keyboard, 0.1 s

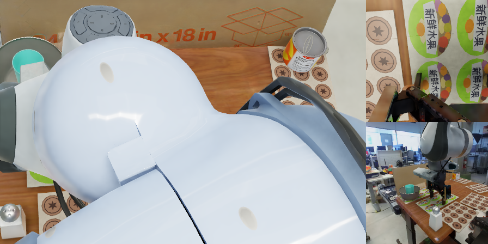R 11 859 368, 1 100 0, -12 0 99, 85. Camera 861, 17 88 44, 98 -19 0

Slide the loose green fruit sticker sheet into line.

> a3 s1 x1
